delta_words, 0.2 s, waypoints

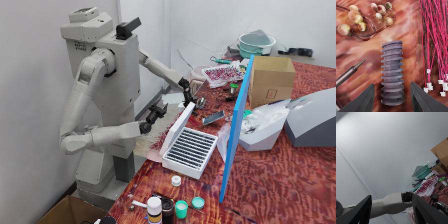R -28 995 1566, 53 -44 72, 77 61 -19, 51. L 189 1295 1912, 29 82 -49, -85 -1 -52, 44. Camera 1317, 0 56 83, 100 0 0

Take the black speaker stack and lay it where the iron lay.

R down 2 tipaway 0 open 2 L right 1 down 3 near 2 tipaway 0 open 1
